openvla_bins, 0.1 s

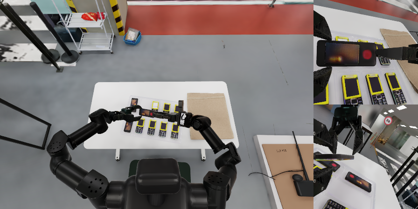R -17 70 1169, -92 -14 37, 39 -11 92, 41. L -116 59 1200, 68 -6 73, -6 99 14, 55. Camera 1243, -2 -42 -91

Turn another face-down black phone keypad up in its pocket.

120 127 130 128 128 128 113 128 128 128 128 128 128 120
